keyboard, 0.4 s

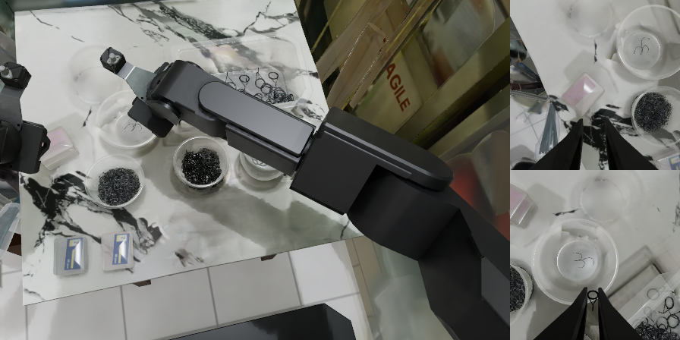R -117 624 345, -39 87 31, 48 -10 87, 11. L -279 600 260, 9 91 41, 97 0 -22, 22. Camera 718, 10 93 35, 99 -10 0

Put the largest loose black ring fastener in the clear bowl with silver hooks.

R> a13 f30 x6 L> x1
